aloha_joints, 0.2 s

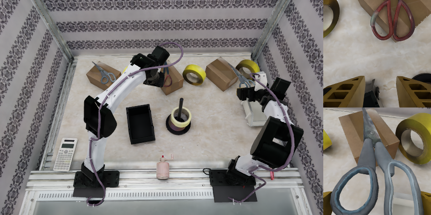R joints -29 86 51 -7 -34 -26, 391 -413 152, 80 19 -56, 23 -97 -1, 81. L joints -34 120 121 -69 -10 -22, 406 38 194, 40 -7 -91, -21 -98 -2, 32. Camera -169 3 961, 49 1 -87, -1 -100 -1
[-0.591, 2.093, 2.105, -1.199, -0.170, -0.388, 0.35, -0.501, 1.507, 0.897, -0.126, -0.595, -0.455, 0.87]

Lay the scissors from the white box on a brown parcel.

[-0.591, 2.093, 2.106, -1.199, -0.170, -0.388, 0.34, -0.421, 1.642, 0.977, -0.031, -0.555, -0.424, 0.43]
